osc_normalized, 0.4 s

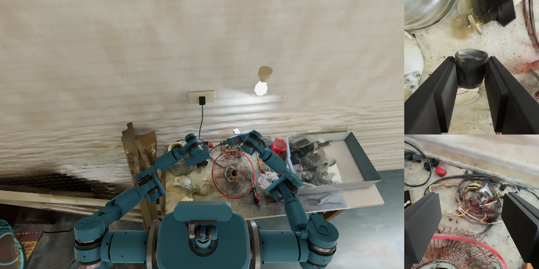R 626 -178 202, 48 23 -85, 39 -92 -2, 51. L 500 27 125, 2 -12 -99, 35 -93 12, 21. Camera -155 -5 1405, 56 1 -83, 0 -100 -1

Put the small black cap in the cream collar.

[0.000, 0.000, 0.000, 0.000, 0.000, 0.000, -0.41, 0.073, 0.225, 0.611, 0.103, 0.019, -0.085, 0.53]
